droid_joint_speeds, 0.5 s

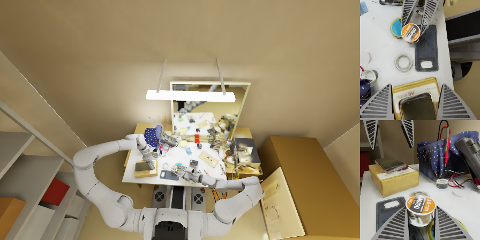R joints -12 -57 -135 -105 55 32 -6, 441 27 49, 42 84 -35, 89 -45 0, 46. L joints -45 56 144 -116 -45 29 -50, 441 189 152, -2 -23 -97, -100 10 0, 87. Camera -96 -50 1313, 65 4 -76, 5 -100 -1

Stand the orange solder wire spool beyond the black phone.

[-0.03, -0.03, 0.05, 0.03, 0.05, 0.00, -0.01, 0.67, 0.00, 0.00, 0.00, 0.00, 0.00, 0.00, 0.00, 0.26]
